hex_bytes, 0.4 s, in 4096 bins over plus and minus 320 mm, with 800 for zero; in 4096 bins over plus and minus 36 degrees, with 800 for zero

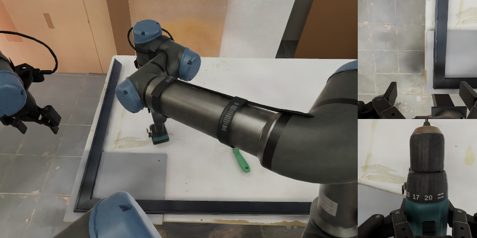R -80 669 550, 1 100 0, 96 0 28, 51. L -401 588 393, 1 100 0, 100 -1 -2, 87. Camera 867, 0 80 60, 100 0 0

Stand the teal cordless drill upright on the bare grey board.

5795D980780780594DE00800800800800800800010
